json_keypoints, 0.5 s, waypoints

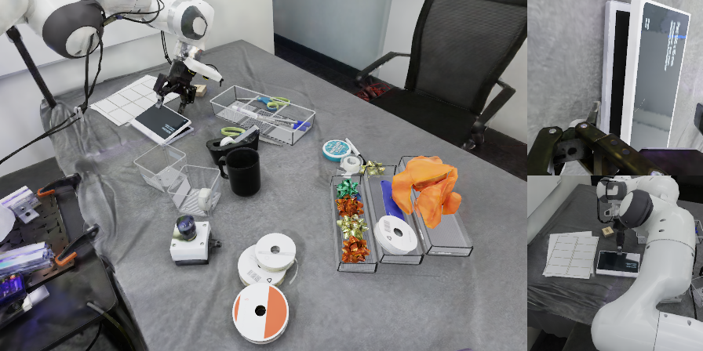R 532 241 46, -61 -16 -78, -75 -19 63, 88. Camera 266 -727 611, 39 62 -68, 82 -58 -6
{"arm": {"points": [605.2, 261.2, 139.1, 572.6, 251.6, 12.0, 491.3, 231.3, 80.3]}}

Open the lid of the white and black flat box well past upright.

{"arm": {"points": [603.2, 261.4, 134.9, 568.4, 252.8, 8.3, 488.2, 232.8, 77.7]}}
